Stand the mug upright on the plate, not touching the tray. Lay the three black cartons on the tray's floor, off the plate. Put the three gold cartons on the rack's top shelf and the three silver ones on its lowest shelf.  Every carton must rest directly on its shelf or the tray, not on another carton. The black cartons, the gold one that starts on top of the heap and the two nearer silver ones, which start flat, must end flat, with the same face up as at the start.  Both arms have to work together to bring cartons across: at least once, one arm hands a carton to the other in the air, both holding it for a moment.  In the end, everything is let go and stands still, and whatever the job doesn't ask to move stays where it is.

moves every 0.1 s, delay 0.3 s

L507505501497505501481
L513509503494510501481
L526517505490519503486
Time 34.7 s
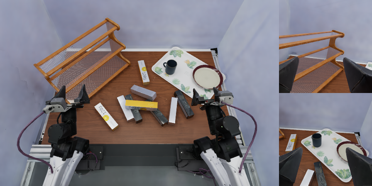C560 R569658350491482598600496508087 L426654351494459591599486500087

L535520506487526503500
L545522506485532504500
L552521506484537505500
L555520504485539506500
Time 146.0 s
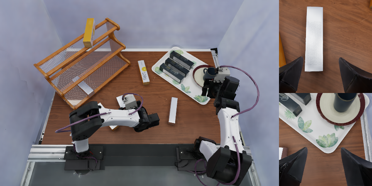C560 R593694373507554584600497493067 L484721350467553578591496541069

R502510492496504502500 L489492504505500508500
R501510493497503502500 L489492504504501508500
R501509494497503502500 L489492504504501508500
R501509494497503502500 L488492504504501509500
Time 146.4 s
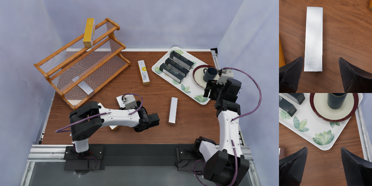C560 R596694370512555583599498487067 L484721350467553578591495541069

R501507494497503502500 L489492504504501508500
R501507495497503502500 L489492504504501508500
R501507495497503502500 L489492504504501508500
R501507495498503502500 L489492504504501508500
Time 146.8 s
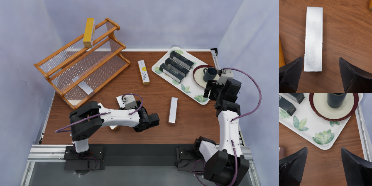C560 R596695370512555583599498487067 L484721350467553578591495541069

R501507495498503502500 L489492504504501509500
R501507495498502502500 L490493503504501508500
R501507495498502502500 L490494503503501508500
R501507495498502502500 L491494503503500507500
R501507495498503502500 L491495503503500507500
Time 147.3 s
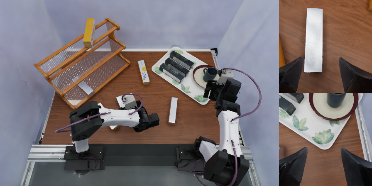C560 R596695370512555582599498486067 L484720350467552579591495541069

R501507495498503502500 L491495502503501507500
R501506496498502502500 L492495502503501507500
R500505496498502502500 L492495503503500506500
R500504496 L492495503503500506500
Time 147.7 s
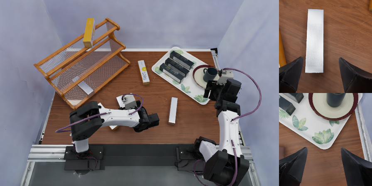C560 R596695370513556582599498486067 L484720351466551579591496541069

R500505496 L492495503503500506500
R500504497 L492495502503500506500
R500504497 L492495503503500506500
R500504497 L492495503503500506500
R500504497 L492495503503500506500
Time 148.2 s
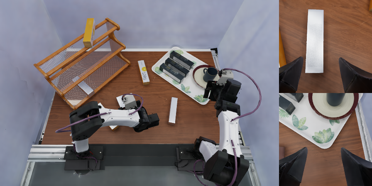C560 R596696369513556582599499486067 L484720351466551579591496541069

R500504497 L492495503503501506500
R500504497 L485501506504501509500
R500503497 L477507509506501513500
R500503498 L475518510505501513500
R501502498 L476527511504501513500
R501501499 L483529511503501510500
L488527511503501507500
L492521509504501505500
